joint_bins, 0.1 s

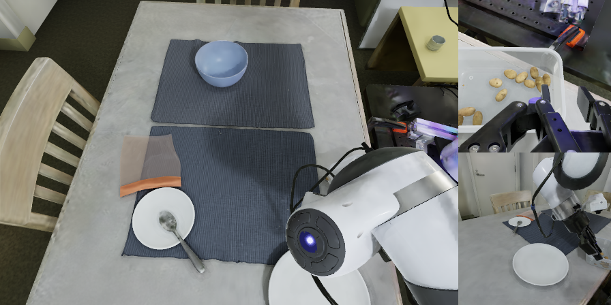R joints 18 21 10 -135 -1 113 3, 262 153 63, -63 -29 -72, -42 91 0, 35. Camera 560 297 595, 4 -46 -89, -100 -7 0

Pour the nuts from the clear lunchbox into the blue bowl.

128 129 128 127 128 130 128 102
